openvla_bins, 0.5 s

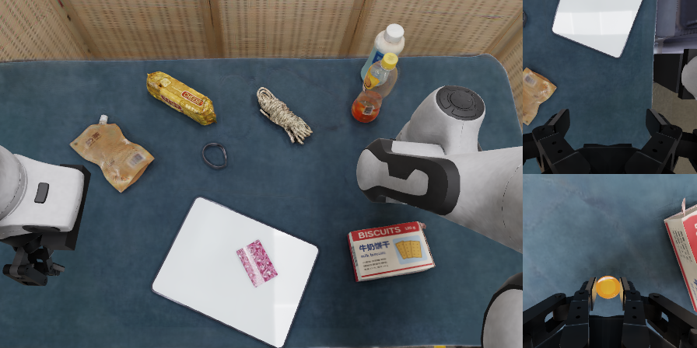R 287 13 877, -1 36 93, -29 89 -35, 27. L -282 88 560, -4 39 92, -3 92 -39, 85. Camera 872, 1 -36 -93

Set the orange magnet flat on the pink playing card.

120 129 117 128 124 122 0 128 128 128 128 128 128 255
